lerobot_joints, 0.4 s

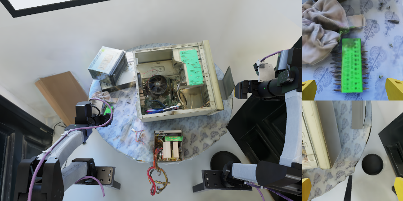R joints -13 78 97 -83 -7 -11, 279 -351 310, 46 3 -89, 2 -100 -2, 93. L joints 1 64 21 -4 7 8, 289 295 71, 69 -11 -72, -16 -99 0, 73. Camera -100 18 861, 52 3 -85, 3 -100 -1
{"right_j1.pos": -12.6, "right_j2.pos": 77.9, "right_j3.pos": 97.0, "right_j4.pos": -82.8, "right_j5.pos": -7.0, "right_j6.pos": -11.5, "right_grip.pos": 100, "left_j1.pos": 1.2, "left_j2.pos": 64.0, "left_j3.pos": 21.2, "left_j4.pos": -3.8, "left_j5.pos": 7.4, "left_j6.pos": 7.7, "left_grip.pos": 79}

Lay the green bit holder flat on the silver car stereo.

{"right_j1.pos": -12.6, "right_j2.pos": 77.9, "right_j3.pos": 97.0, "right_j4.pos": -82.8, "right_j5.pos": -7.0, "right_j6.pos": -11.5, "right_grip.pos": 100, "left_j1.pos": 1.3, "left_j2.pos": 69.3, "left_j3.pos": 18.1, "left_j4.pos": 4.4, "left_j5.pos": 7.6, "left_j6.pos": 8.3, "left_grip.pos": 80}
